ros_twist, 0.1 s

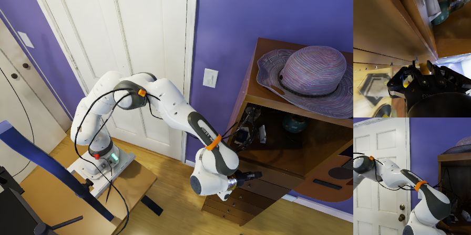R 748 287 -426, 54 73 -41, 53 8 84, 44. Camera 651 -211 404, -37 53 -76, 82 57 0

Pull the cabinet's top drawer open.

twist: {linear: {x: 0.030, y: 0.050, z: -0.027}, angular: {x: 0.00, y: 0.00, z: 0.00}}
gripper: {position: 0.044}
